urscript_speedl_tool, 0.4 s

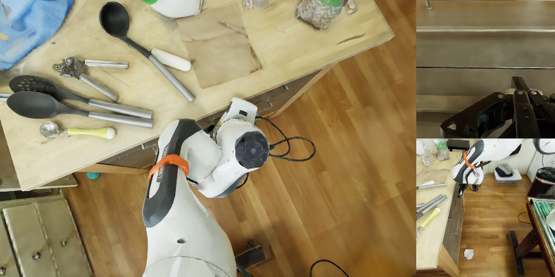R 31 762 167, -14 93 34, -92 1 -39, 0. Camera 622, 0 99 16, 100 0 0

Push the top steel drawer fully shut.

speedl(in_tool([0.000, 0.001, 0.000, 0.00, 0.00, 0.00]), a=5)
rq_move(255)
